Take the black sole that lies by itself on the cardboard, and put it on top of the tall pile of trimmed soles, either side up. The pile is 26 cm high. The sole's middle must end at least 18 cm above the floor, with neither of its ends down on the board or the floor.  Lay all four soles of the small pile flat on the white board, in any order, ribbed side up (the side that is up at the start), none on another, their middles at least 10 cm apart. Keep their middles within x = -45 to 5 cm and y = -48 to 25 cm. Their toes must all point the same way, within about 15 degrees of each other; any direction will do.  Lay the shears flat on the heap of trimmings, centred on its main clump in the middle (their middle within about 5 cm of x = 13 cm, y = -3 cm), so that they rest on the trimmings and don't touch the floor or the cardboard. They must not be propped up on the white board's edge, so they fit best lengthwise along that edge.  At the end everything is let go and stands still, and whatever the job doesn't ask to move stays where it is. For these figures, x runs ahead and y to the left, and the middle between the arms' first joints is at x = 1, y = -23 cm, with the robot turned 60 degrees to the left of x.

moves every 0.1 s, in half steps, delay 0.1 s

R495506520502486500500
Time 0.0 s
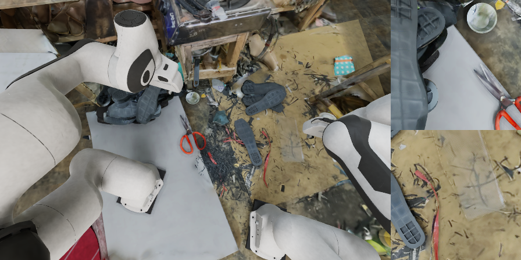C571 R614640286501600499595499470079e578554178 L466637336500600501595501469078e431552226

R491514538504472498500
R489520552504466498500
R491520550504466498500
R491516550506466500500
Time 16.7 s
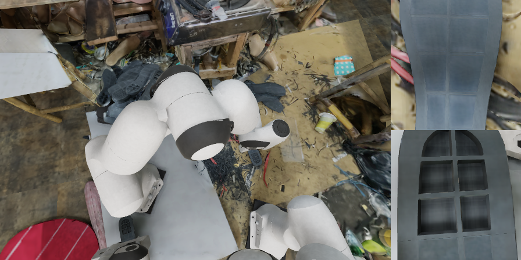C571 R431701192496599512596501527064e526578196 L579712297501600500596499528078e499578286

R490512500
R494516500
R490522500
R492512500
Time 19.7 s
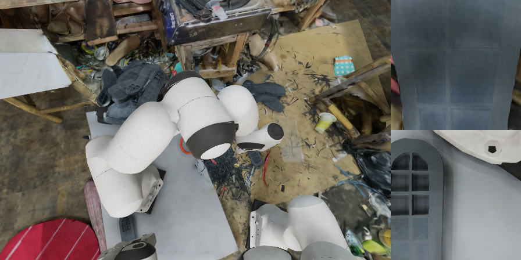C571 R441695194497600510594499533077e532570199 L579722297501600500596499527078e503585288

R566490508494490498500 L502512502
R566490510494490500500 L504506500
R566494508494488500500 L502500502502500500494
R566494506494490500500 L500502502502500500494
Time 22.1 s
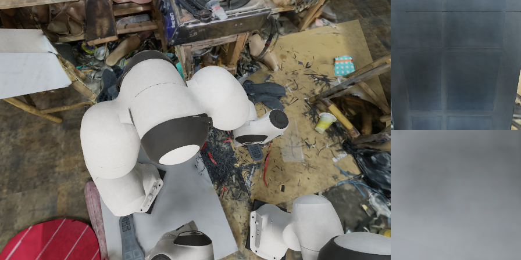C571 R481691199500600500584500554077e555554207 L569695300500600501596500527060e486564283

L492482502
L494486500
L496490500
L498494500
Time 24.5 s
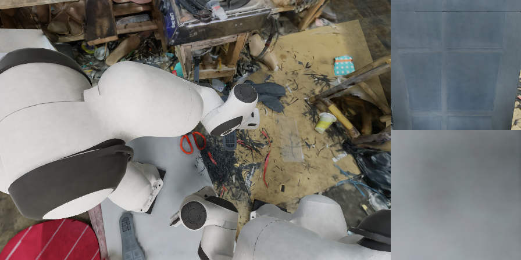C571 R501694231499600500580501559077e564551215 L538671308504600497600496495060e457547264

R538500559500494502500 L442464514498518498500
R540502557 L444464516498516498500
R538502559500496504500 L444466516498516498500
R538502557 L440468514498518498500
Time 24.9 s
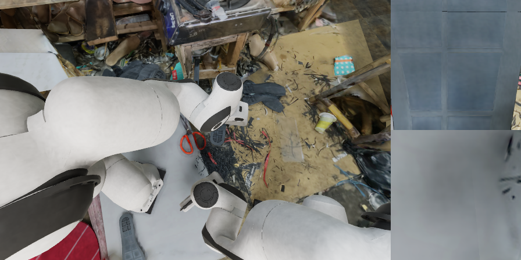C571 R508694243498600500578502562077e567550218 L526664311504600495598495482060e447545254

R538502557500496502500 L440470516498516498500
R538500557502496502500 L440472516498516498500
R536500559502496502500 L437476518498518498500
R540502557500496502500 L437478518500516498500
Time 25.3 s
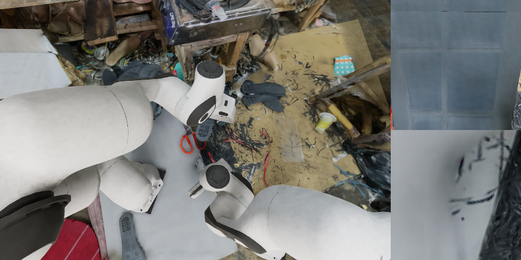C571 R516695256496600500577503564077e568550221 L513658314505600493595493470060e438546246

R538504557500496502500 L435480520500516498500
R536504559500496502500 L435480518500518498500
R536504559500496500500 L433482520498518498500
R536504559500496500500 L433486520498516498500
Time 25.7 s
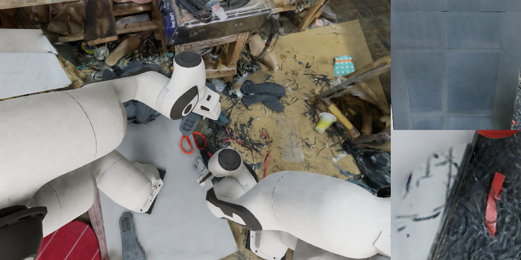C571 R525696270495600500575504567077e569551226 L497653319506599492589491456060e431548239

R536504559500496500500 L433490520498516498500
R536504559500496502500 L433490522500516498500
R536504557500494502500 L433492522500516498500
R536504557500494502500 L433494522500518500500
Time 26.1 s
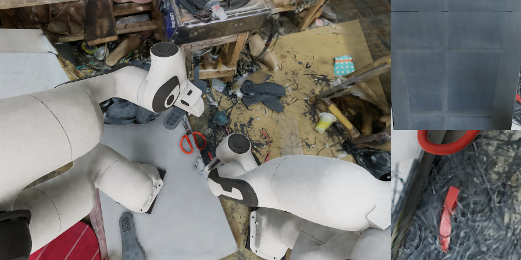C571 R533696282494600500572504569077e568552230 L484652323506599490583489446060e426549234

R534504557500494502500 L433496520498518500500
R534504559500490502500 L433494522498516498500
R536504559500486504500 L431494522498516498500
R536504557500484504500 L431494522500516500500
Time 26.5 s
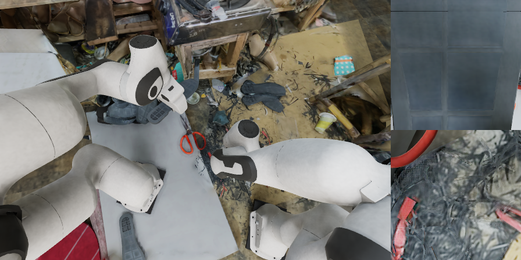C571 R540697293493600500568505573077e568553235 L471651326506599488576488437060e425550232

R536504559500484506500 L433494522500516500500
R534504559500486504500 L433494522498516498500
R534504559500486504500 L431494522498516498500
R534504557500484504500 L431494524498516500500
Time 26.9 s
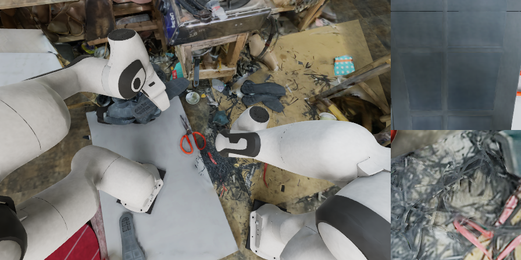C571 R548698306490599499559507581077e570556242 L457650330506599487568486428060e424551232

R534504559500484506500 L433496524498518500500
R536504559500484506500 L433496524498518500500
R534504559500484504500 L431496524500516498500
R534504559500486504500 L429496522498516498500
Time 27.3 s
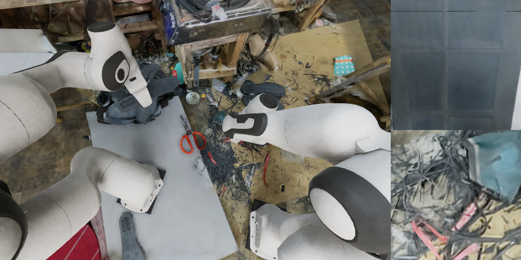C571 R556698318486599498548509587077e572559249 L443649335505599485558485420060e424550234

R534504559500486504500 L429496522498516500500
R538504559500484504500 L431498524498516500500
R536502559500484504500 L433500524498516500500
R534502559500484504500 L429504522498516500500
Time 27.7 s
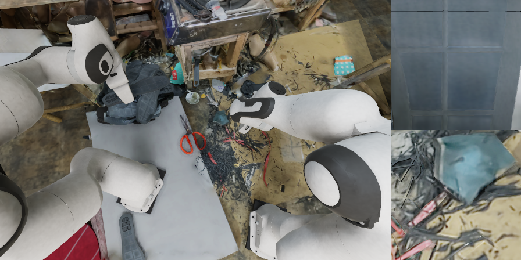C571 R564699331484599496538510592077e574563256 L429649339505599483547483413060e424549237

R534504559500484504500 L437508522500508500500
R536504559500484504500 L445514519
R536504559500484504500 L450520517
R538504561500486504500 L464522513
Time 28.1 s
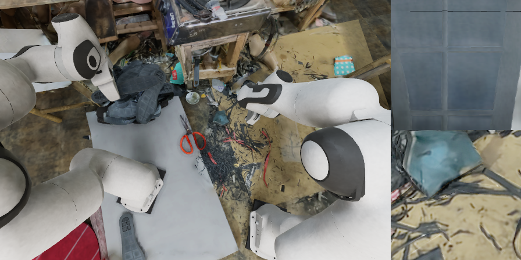C571 R571700343481598494526511596077e577568263 L417651342505598483543482411060e424548243

R536504561498486504500 L480522509
R536504559498484504500 L490522506
R536502561500484504500 L492518504
R538502561500484504500 L496514504
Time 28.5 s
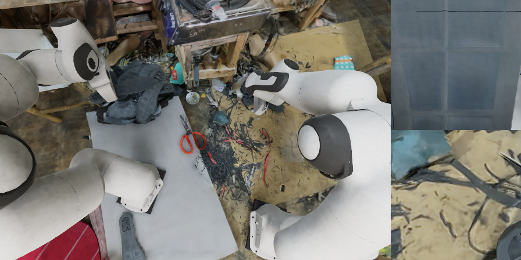C571 R579701355478597492515512598077e582574270 L413655343505598483542482411060e425547247

R536504559500484504500 L500512504
R536504561500484504500 L500514504
R536506561500484504500 L498514504
R538506559500484504500 L498514504
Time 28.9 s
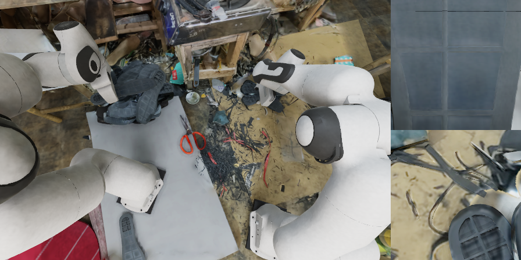C571 R587702368476596490502511599077e586583277 L413658343504598483542483411060e425547249

R538510559500488502500 L498508504
R535512555498494500500 L500504504
R527512549498496500500
R521508539
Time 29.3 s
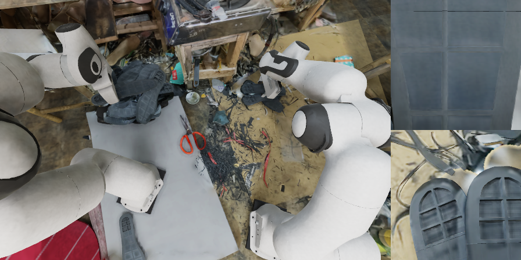C571 R594704379474596488495512599077e591593283 L413659343505598483542483411060e425547251

R519506529 L498500504500500502518
R515506522 L498500502500500502518
R511506520 L498500500500500502514
R510506516 L500502498
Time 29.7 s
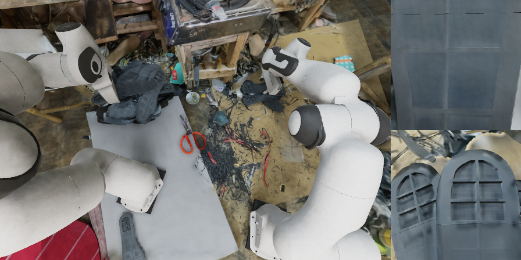C571 R598706385474596487494512599077e594601287 L413659344504598483543483411079e425547251

R510504512
R508504512
R508502512
R508502512
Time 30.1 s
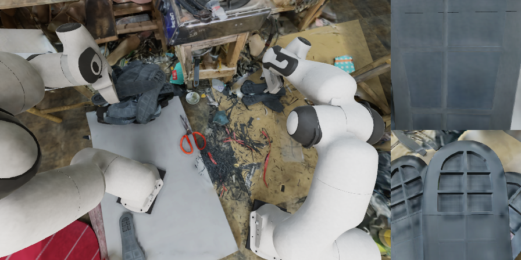C571 R599707387474596487494512599077e594605288 L413659344504598483543483411077e425547251

R508502508
R504500506
hold
hold
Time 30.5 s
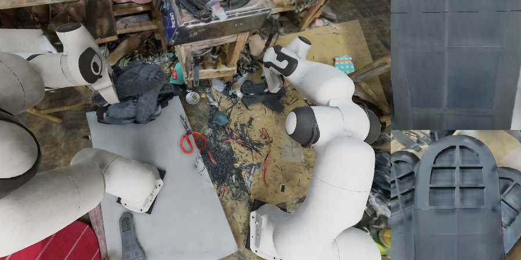C571 R600708389474596487494512599077e595607288 L413659344504598483543483411077e425547251

hold
hold
hold
hold
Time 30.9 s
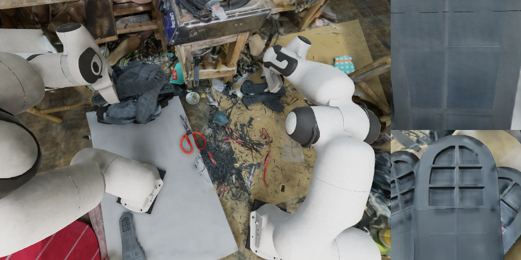C571 R600708389474596487494512599077e595607289 L413659344504598483543483411077e425547250

R494518498502498498500 L500476500
R490538498 L500452500
R490544498 L498430500
R494532500 L496428498502498500500
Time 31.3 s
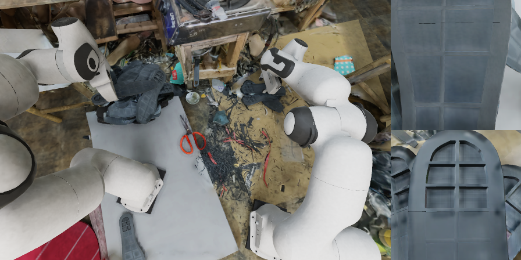C571 R599714388475596487493511599077e594609289 L413651344504599484543484411077e424548245

R498514502 L496442498
R496510500 L496442496506494502500
R496514498 L496436498508488504500
R498512500 L498436496510490504500
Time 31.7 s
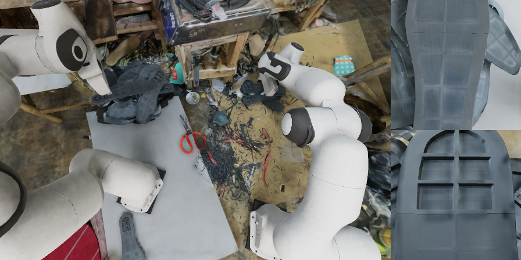C571 R598716388475596487493511599077e594611290 L413640344503599488546487412077e423549237

R498510500 L496438494508492502500
R498512500 L496438496510490502500
R498510500 L498440496508490504500
R498506500 L498446496508492504500
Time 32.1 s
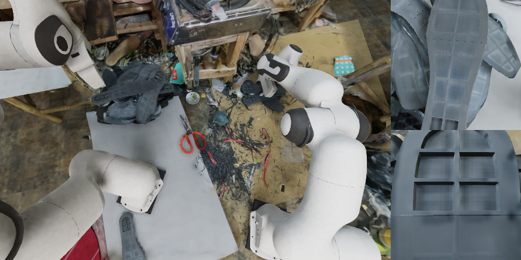C571 R597719388475596487494511599077e594612290 L412624343501600497554496416077e423552227

L498452498508492502500
R500500502502502500494 L498468498504496502500
R500500502502502500494 L500488496
R500500500500500500489 L500504500
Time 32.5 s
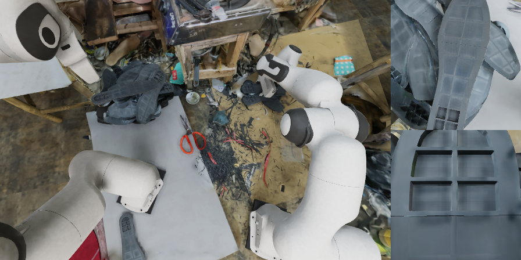C571 R597719388475596488494511599072e594613290 L412618342500600500557500417077e423554223

R500500500500500502489
R500500500500500502494
R500500500500500500494
R496474494500500500494
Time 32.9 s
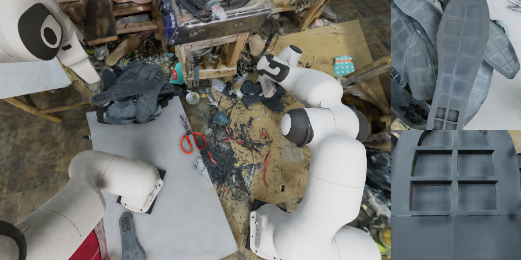C571 R597719388475596488494511599072e594612290 L412618343500600500556500417077e423554224

R494448490500500500504
R487432476
R481440465
R475454459
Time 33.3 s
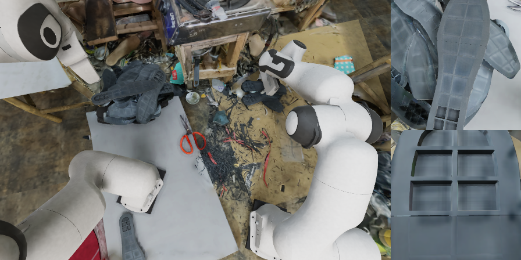C571 R595708384474596488494511599072e593601286 L412618343500600500556500417077e424554224

R477456463
R489470478
R493474480
R491478480
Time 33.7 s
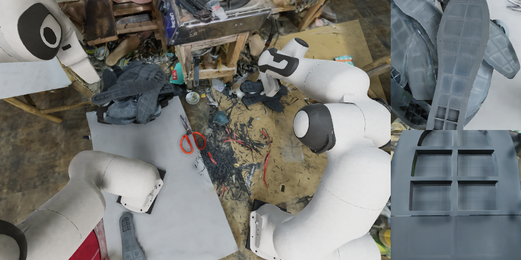C571 R591701379475596488494511599072e591590282 L412618343500600500556500417077e424554224

R487470476
R490476486
R496486490
R496490490
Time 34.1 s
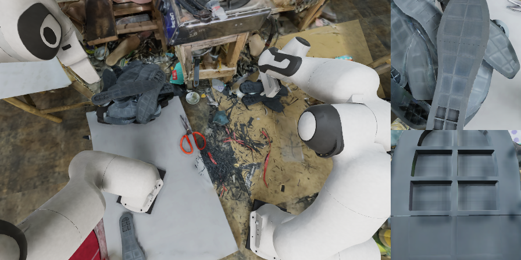C571 R589697376474596488494511599072e590585279 L412618343500600500556500417077e424554224

R494484488
R494484490
R496488492
R496490492
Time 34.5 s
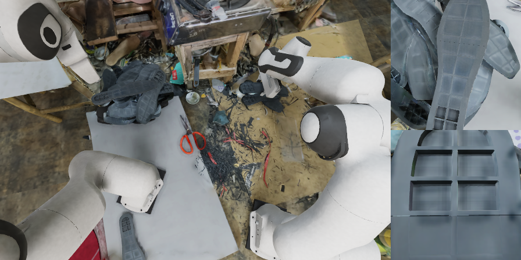C571 R588694373474596488494511599072e590583277 L412618343500600500556500417077e424554224

R496488492
R498490494
R500496498
hold
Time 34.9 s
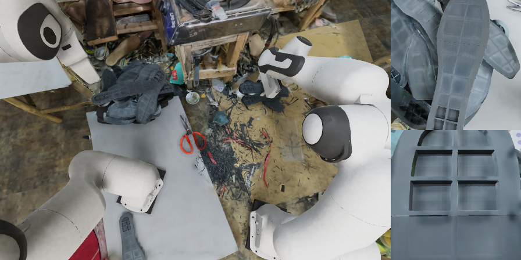C571 R587692372474596488494511599072e589581276 L412618343500600500556500417077e424554224

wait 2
R484498482500506498500
R467498461500510496500
R453496445502512496500
R454496443502514498500
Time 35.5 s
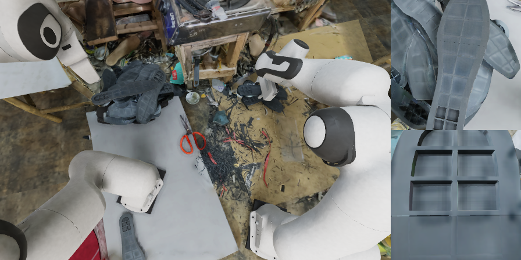C571 R583692367476596489499511599072e588577274 L412618343500600500556500417077e424554224

R460498443500516498500
R459500445500514498500
R455498447502514496500
R455498445502514496500
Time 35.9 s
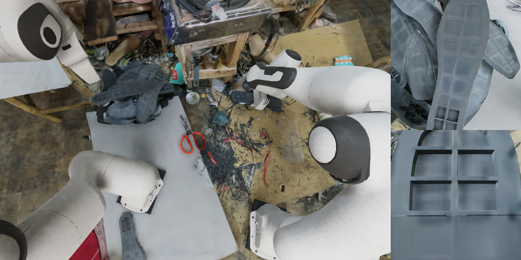C571 R573692356477597492510511599072e584570267 L412618343500600500556500417077e424554224

R458496443500514498500
R457496445500514498500
R459496447502514498500
R457498445502516496500
